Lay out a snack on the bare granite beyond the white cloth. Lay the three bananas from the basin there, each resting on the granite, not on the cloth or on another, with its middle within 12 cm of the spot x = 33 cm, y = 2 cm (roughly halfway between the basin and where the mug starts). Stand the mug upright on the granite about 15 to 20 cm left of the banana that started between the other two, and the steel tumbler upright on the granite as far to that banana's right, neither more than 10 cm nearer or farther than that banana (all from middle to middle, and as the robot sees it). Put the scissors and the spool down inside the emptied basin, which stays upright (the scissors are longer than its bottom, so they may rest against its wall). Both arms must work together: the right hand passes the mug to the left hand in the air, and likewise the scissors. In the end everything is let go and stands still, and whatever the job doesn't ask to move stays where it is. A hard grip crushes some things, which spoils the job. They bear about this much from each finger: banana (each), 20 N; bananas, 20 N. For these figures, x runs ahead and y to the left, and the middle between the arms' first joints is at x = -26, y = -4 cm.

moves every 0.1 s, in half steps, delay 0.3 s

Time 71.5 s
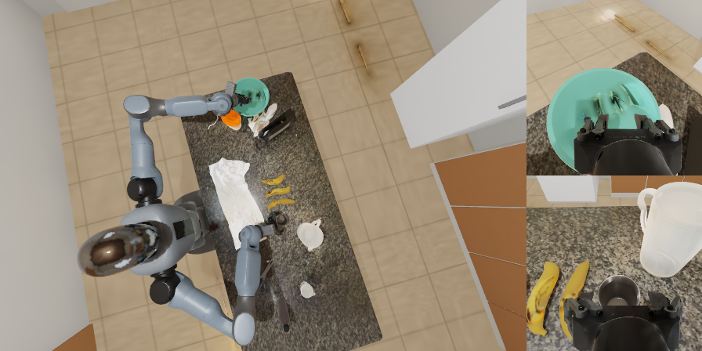C583 R529806224558580515525500403090e480714128 L477789409536578551590486459044e364713354

R497490503
R498498501
hold
hold
hold
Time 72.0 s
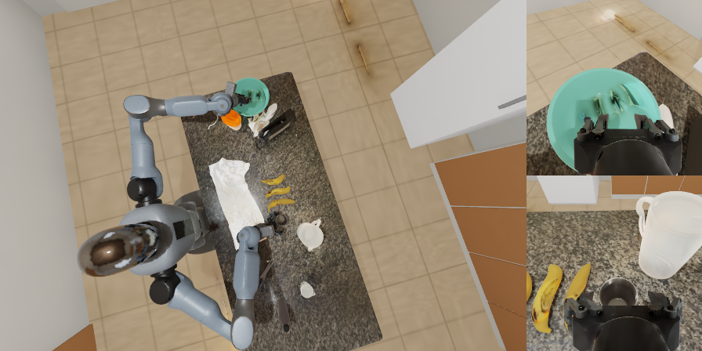C583 R528802223558580516526500403090e478712124 L477789409536578551590486459044e364713354

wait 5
R524488449501522502500e488500478
R553468351504562507500e463500435
R556464327506572508500e453500426
R530478407505538504500e473500458
R508494481502508501500
hold
hold
hold
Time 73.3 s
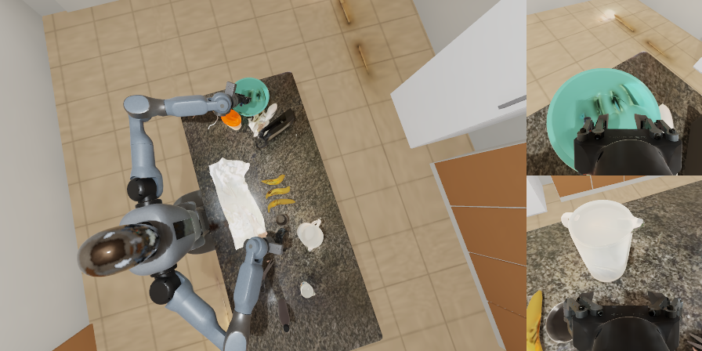C583 R535797198556583497490503401090e472713114 L477789409536578551590486459044e364713354

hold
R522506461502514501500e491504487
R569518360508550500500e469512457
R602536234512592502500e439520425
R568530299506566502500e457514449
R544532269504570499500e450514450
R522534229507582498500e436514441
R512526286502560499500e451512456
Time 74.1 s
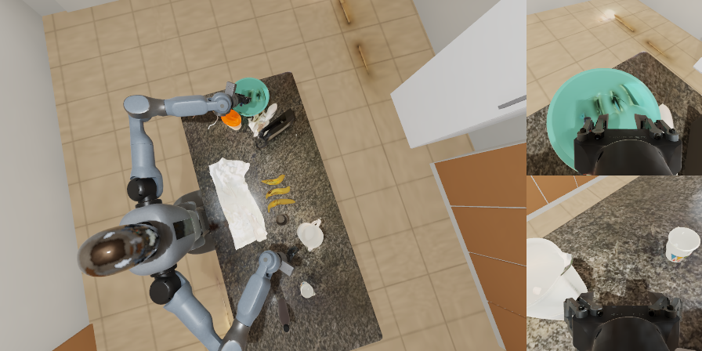C583 R550801162550584479449509415090e465715106 L477789409536578551590486459044e364713354

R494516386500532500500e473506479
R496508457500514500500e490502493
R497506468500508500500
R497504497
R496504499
